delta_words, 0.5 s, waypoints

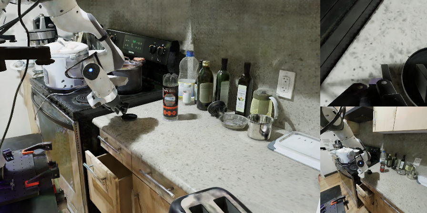R -194 524 1282, 21 75 63, 94 2 -34, 31. Camera 996, 0 36 93, 100 1 0

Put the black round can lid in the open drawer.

R right 9 down 15 away 6 tipaway 1 tipright 2 close 1
